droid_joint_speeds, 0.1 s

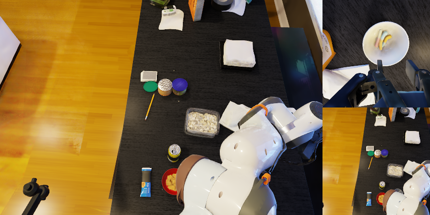R joints 17 41 -47 -101 36 125 -111, 602 -257 188, 0 0 -100, -92 39 0, 40. Camera 170 128 1137, 43 13 -89, 29 -96 0

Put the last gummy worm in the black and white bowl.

[0.00, 0.00, 0.00, 0.00, 0.00, 0.00, 0.00, 0.54]
